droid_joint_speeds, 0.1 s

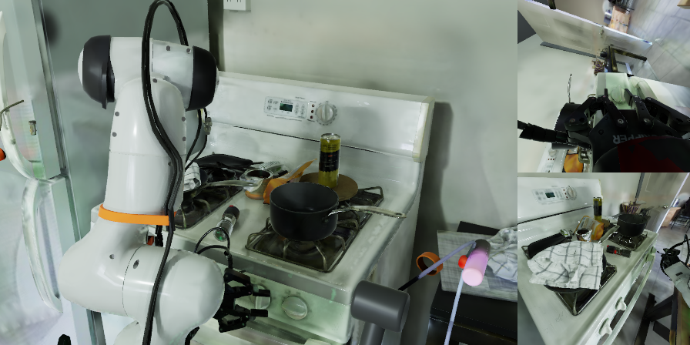R joints 12 18 28 -165 -80 88 81, 293 -65 -21, 47 -87 -12, -23 1 -97, 42. Camera -484 -442 656, 82 41 -40, 44 -90 -1

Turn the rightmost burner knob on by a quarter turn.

done
